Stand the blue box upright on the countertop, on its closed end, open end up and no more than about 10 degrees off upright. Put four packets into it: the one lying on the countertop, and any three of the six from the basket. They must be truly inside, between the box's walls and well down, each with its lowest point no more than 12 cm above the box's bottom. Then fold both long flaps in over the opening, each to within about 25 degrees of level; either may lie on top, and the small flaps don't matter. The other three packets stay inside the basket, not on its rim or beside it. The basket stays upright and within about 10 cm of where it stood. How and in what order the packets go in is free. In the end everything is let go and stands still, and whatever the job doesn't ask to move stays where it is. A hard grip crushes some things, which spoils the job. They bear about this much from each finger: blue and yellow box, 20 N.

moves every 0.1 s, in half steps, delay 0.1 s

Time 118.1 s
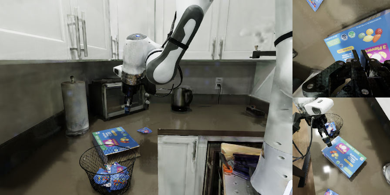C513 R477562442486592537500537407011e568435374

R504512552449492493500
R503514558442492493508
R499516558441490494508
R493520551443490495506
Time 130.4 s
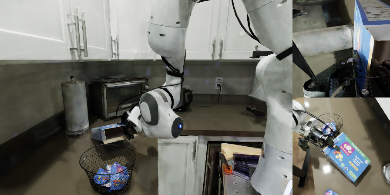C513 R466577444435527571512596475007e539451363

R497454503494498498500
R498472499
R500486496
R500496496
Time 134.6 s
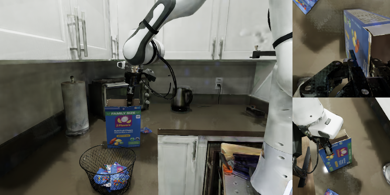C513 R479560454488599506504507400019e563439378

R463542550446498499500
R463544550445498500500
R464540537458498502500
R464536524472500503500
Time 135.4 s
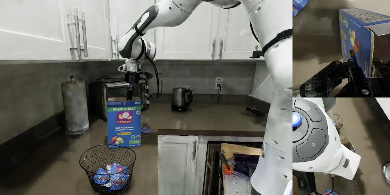C513 R477563462490598481506481402019e556449393

R485518496490502502500
R492516503
R497510503
hold
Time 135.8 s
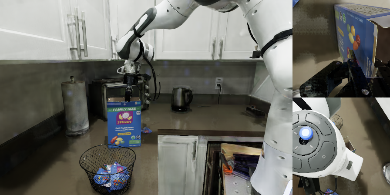C513 R475565462489597477505477403019e555451394

hold
R500494496
R502494496
R503496497
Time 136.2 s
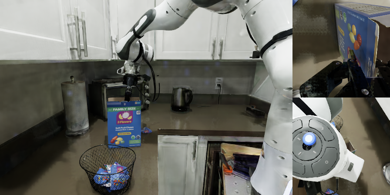C513 R474566462489596476506477403019e555452395

R503496497
R503496497
R503496497
R503496497
R503498497
R503498497
R505500498
R505500498
R505502498
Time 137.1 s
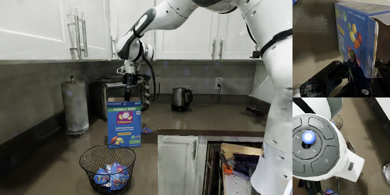C513 R474565462488596476506477403019e555451395

R505502498
R503502497
hold
hold
hold
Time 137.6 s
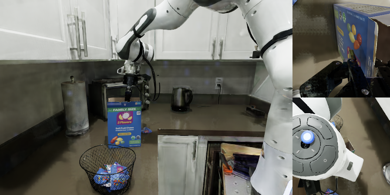C513 R475565461489596476506477403019e555451395

hold
hold
R502476505513500501510
R507450509525500502510
R510428511533500503508
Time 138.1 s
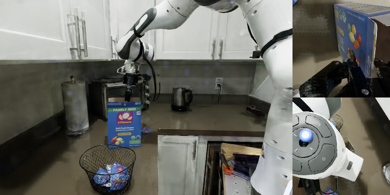C513 R474564462488597480506480402029e556449393

R515412506538502503500
R518408503538504503500
R520410504538506503500
R517422542542512494500
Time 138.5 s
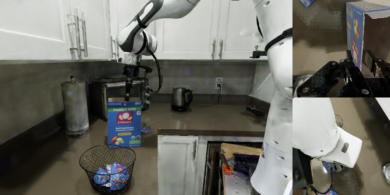C513 R475550464486599497508499400029e561442386

R511432581548520486500
R504456623557528479500
R494476650561534479500
R501524655553538479515
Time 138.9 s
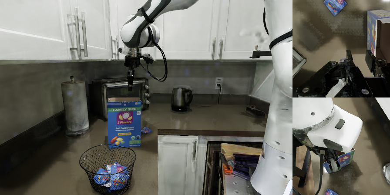C513 R480540477496597524500524403029e563440382

R508568654541540481515
R521614633521540481527
R530640617507538483518
R534654593493538486527
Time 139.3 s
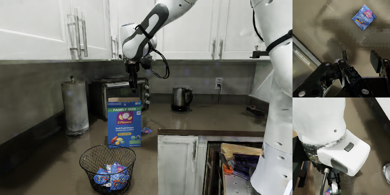C513 R486551493511593536485537408050e555447387

R538660578485540489521e423618582
R537660560475546493529e435624585
R530660546470550498520
R513644532467556501517
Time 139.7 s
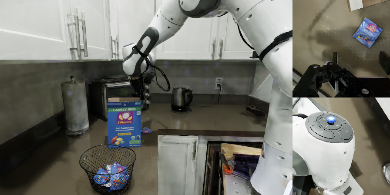C513 R495574500521595522468528409078e547460397

R497630523463562504510
R481614514460568507500
R472602510459570509500
R470594509458570510500
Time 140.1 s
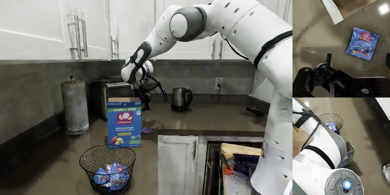C513 R498589499523597496441510420088e544476408

R471588507460570511500
R474568510473550508500
R477550512482532505500
R476532509492516503500
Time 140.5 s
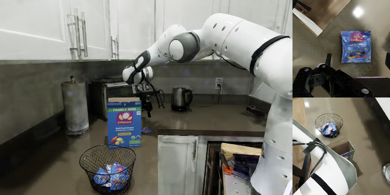C513 R498598500515596476422497437088e546491417

R475518502495510502500
R478512499497508501500
R484512497497508501500
R488512503497506501500
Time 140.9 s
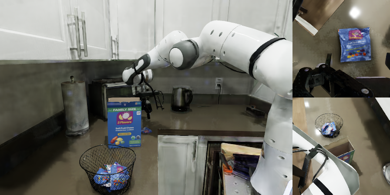C513 R496600499515595474421496439088e547497419

R490506509
R493498512
R493492510
R496490505
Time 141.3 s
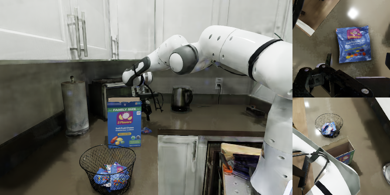C513 R495601501514595473419495441088e547500420

R498492499
R500496496
R502500494
R502500494
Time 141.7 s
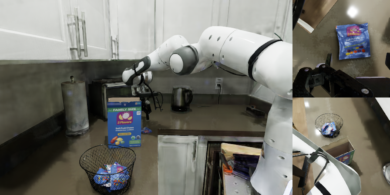C513 R494601501513595473420494441088e547501420

R502500494
R502500494
R504500495
R503500497
R502500496
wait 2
R502496501
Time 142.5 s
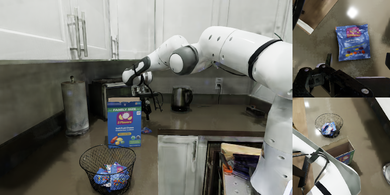C513 R494601500514595473420494441088e547501420

R502496501
R504496502
R504496502
hold
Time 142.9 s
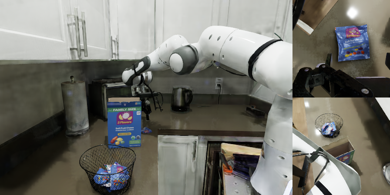C513 R495601500514595472420494441088e547500420

hold
hold
R500502504
R498504504
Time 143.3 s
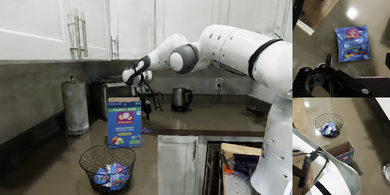C513 R495600500514595472419494441088e547500420

R498502504
R504518500
R511534496
R513546490
R513552486
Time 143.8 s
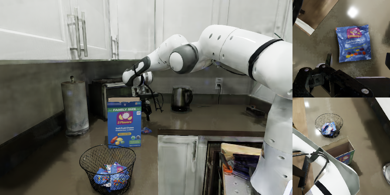C513 R496604500514595473419495441088e547500420

R511548485
R508542486
R505534489
R501528492
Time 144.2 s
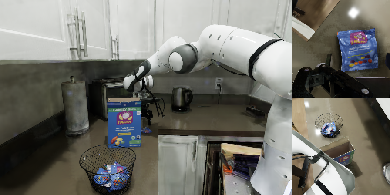C513 R498611498514595473419496442088e546500420

R500520496
R497516497
R496512498
R496510498
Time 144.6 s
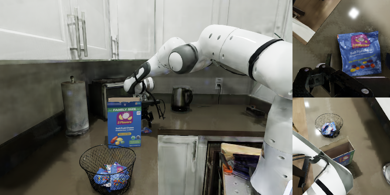C513 R498613497515595473419496442088e546500419

R496508500
R494506499
R494504499
R494504499
R496504500
R496504500
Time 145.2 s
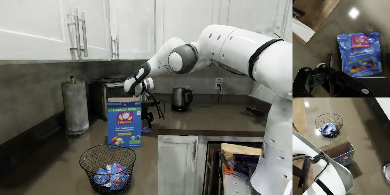C513 R498613497515595473419496441088e546500419

R496504500
R496504500
R497504501
R497504501
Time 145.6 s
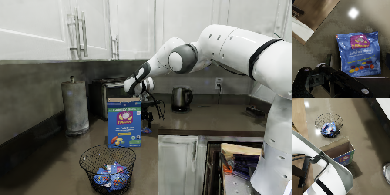C513 R498613496514595473420495441088e546500419

R499504502
R498502504
hold
hold
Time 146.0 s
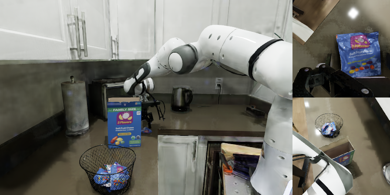C513 R498614496514595473420495441088e546500419

R498500504
hold
R499500502500502500460
R499500502500502500460
R500500500500502500460
R500500500500502500460
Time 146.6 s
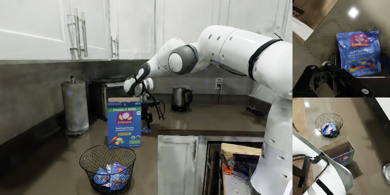C513 R497613498514596474420495441066e546500419

R501506494498502499460
R501506492498502499460
R501506492498502499460
R501506492498502499460
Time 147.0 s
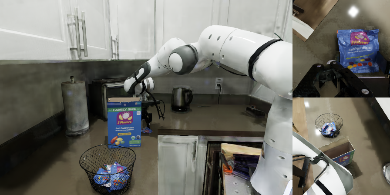C513 R497613498513596474420495441063e546500420

R501506492
R501506492
R501506492
R501506492
R501506492
R501506492
R501506492
R501506492
R501506492
R501506492
R501506492
R501506492
R501506492
R501506492
R501506492
R501506492
R501506492
R501490494
R500476496
R498446499
R497418503
R528396506508512497490
R536398507512514497490
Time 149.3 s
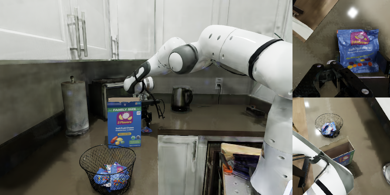C513 R497609498513596473419495442063e546497419

R577390503520522493490
R572366499540526493490
R561338496557528494490
R530314476565524495490
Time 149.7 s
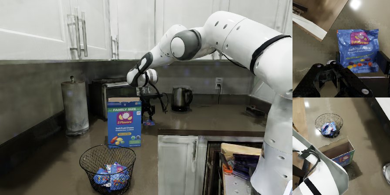C513 R501596505510599489412503452063e547481413

R515310445564520497490
R504330419559518499490
R497344416556514502490
R480346420559514506490
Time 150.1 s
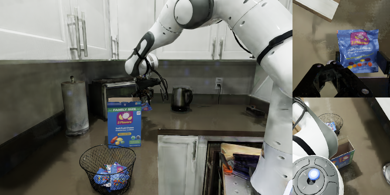C513 R496571502511597520409518464063e546459395

R469342421560512506490
R459348417566514509490
R455354411570516510490
R454372410574516516460
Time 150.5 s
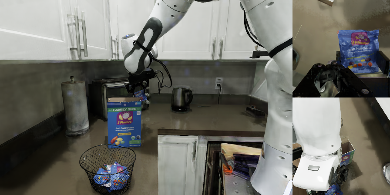C513 R488550492513585551406528479055e548447375

R455388413576514522460
R449408411572506531460
R467438436552500527460
R500500500500500500464
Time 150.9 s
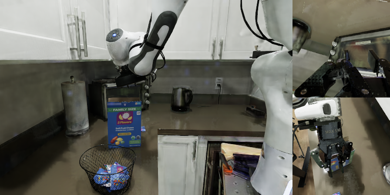C513 R478536479509562578403523493027e548443359

R500500500500500500474
R507496518496500498483
R499484513501498498493
R492482508
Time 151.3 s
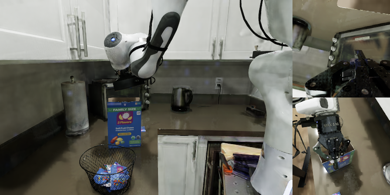C513 R479538478510562578403523495000e548443356

R492482508
R492482508
R494482508
R495484507
R499488506
